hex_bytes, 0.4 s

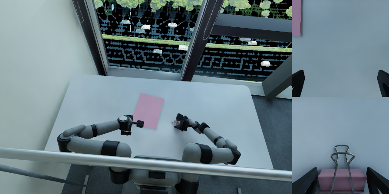R 266 1243 510, -66 70 26, 38 1 93, 60. L -105 1105 416, 0 100 -1, -6 -1 -100, 89. Camera 1259, 2 85 52, 100 -2 0

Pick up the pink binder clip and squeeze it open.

83C80B7B97F87FA8088AB83B7D78097D78AC77E01F
